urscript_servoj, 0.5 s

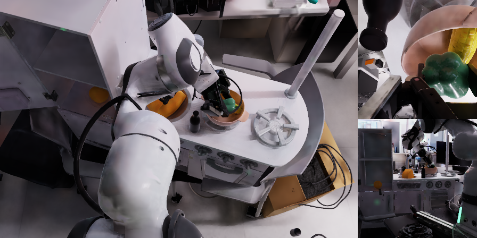R joints 6 53 -18 -61 -20 102 109, 716 -198 88, -19 -54 -82, 95 -32 0, 52. Camera 267 -62 904, 45 1 -89, 1 -100 0
servoj([0.1089, 0.9164, -0.3220, -1.0720, -0.3569, 1.7759, 1.8955])
rq_move(104)

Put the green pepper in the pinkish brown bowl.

servoj([0.1159, 0.8885, -0.3222, -1.1202, -0.3460, 1.7932, 1.9092])
rq_move(219)
